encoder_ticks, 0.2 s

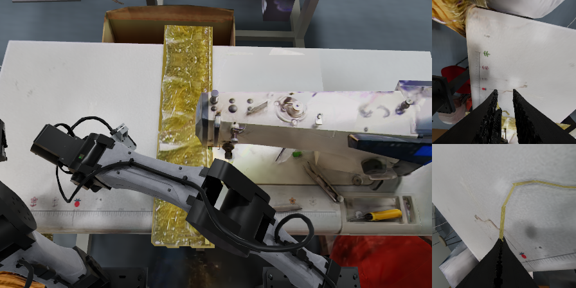R joints 66 134 113 -44 13 110, 260 258 62, 36 26 -89, -66 -61 -45, 0. L joints 37 100 86 -76 0 -63, 253 421 139, -1 -1 -100, 99 16 -2, 26. Camera -21 15 845, 39 -4 -92, -1 -100 4
2793,3576,3328,1547,2193,3304,0,2468,3191,3021,1188,2049,1329,26

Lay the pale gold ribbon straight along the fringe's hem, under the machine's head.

2784,3611,3319,1595,2188,3306,0,2468,3191,3021,1188,2049,1329,26
